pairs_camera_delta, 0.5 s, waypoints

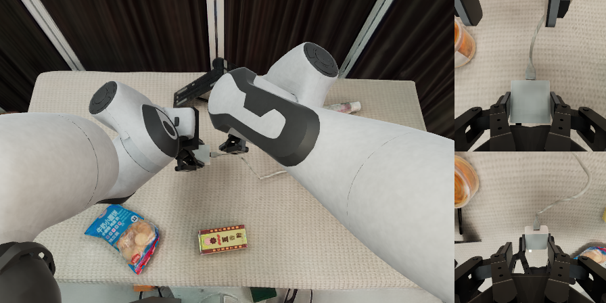R -4 -37 764, -45 32 83, -1 93 -36, 48. L -74 6 836, 43 31 85, 2 94 -35, 47. Camera 869, 1 -36 -93

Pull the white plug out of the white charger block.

R: position x=-15 y=+3 z=+24 rotation rx=+0.3 ry=-1.7 rz=+0.5 grip=-8 | L: position x=-20 y=-18 z=-2 rotation rx=-1.3 ry=+0.4 rz=+1.0 grip=-40
